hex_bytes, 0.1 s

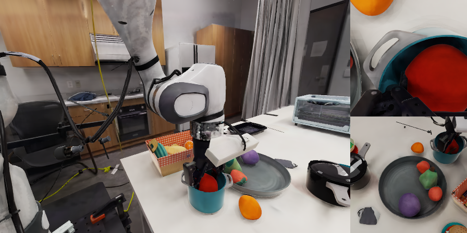R 76 322 360, 0 100 0, -87 0 -50, 67. Camera 374, -1 27 96, 100 5 0

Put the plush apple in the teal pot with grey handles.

8008008007F87F8802112
